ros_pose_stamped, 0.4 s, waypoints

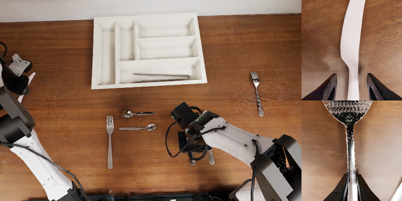R 186 -116 16, -2 -1 -100, 3 -100 1, 12. L 423 516 22, 3 6 -100, -29 -96 -7, 39. Camera 18 28 898, 37 -1 -93, -3 -100 0
right_pose: {position: {x: 0.1865, y: -0.1163, z: 0.0162}, orientation: {x: 1.000, y: 0.013, z: -0.009, w: 0.004}}
right_gripper: {position: 0.0125}
left_pose: {position: {x: 0.4230, y: 0.5162, z: 0.0217}, orientation: {x: -0.989, y: 0.146, z: -0.009, w: 0.032}}
left_gripper: {position: 0.0389}

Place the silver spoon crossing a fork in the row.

right_gripper: {position: 0.0000}
left_pose: {position: {x: 0.4164, y: 0.5132, z: 0.0119}, orientation: {x: -0.989, y: 0.147, z: -0.001, w: 0.025}}
